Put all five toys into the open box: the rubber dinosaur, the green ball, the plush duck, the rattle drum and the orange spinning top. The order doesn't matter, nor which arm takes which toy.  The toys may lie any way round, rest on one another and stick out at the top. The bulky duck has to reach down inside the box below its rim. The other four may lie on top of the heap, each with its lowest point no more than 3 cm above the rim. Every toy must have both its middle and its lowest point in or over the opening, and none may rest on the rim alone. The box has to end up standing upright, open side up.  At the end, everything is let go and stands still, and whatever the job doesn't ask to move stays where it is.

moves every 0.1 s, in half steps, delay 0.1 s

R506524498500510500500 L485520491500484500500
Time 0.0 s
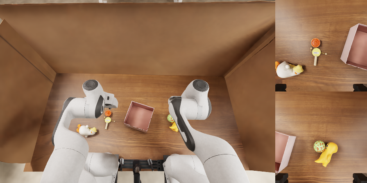C565 R569720327500600502600500496078e566635210 L444724324499600495600501497079e442635212

R512546499500518500500 L469542482498470500500
R516562501500520500500 L460556475498466498500
R514560503500522500500 L464552477498464498500
R514556501500522500500 L463550481498464500500
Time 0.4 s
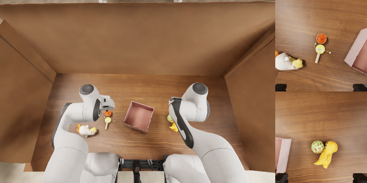C565 R571729326500600501599500483078e565634214 L437733320500600493598501518079e444635213

R514558499500520500500 L463552481498466500500
R514558501500520500500 L463552479498466500500
R514558501500522500500 L463550479498464500500
R514558501500522500500 L461550479498464500500
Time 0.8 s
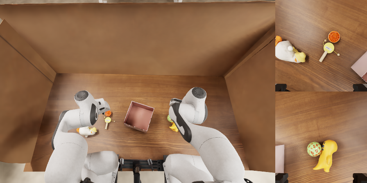C565 R574741326500600501595500467078e564631223 L430743315502600492590501544079e446633217

R514558501500522500500 L461552479498464500500
R514558501500522500500 L463552479496466500500
R514558501500520500500 L463550481494466500500
R514556501502520500500 L463550481492466499500
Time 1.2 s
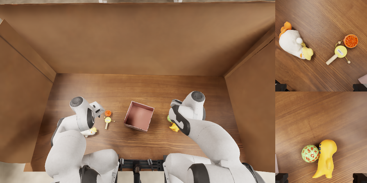C565 R578754325500600500588500452078e565629235 L422754310505599490575503566079e447631225

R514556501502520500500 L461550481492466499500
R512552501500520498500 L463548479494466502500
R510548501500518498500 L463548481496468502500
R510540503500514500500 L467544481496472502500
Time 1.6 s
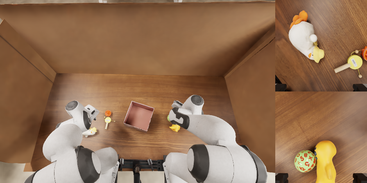C565 R581766325500600500579500438078e567629249 L413765305509599486552507585079e443629239

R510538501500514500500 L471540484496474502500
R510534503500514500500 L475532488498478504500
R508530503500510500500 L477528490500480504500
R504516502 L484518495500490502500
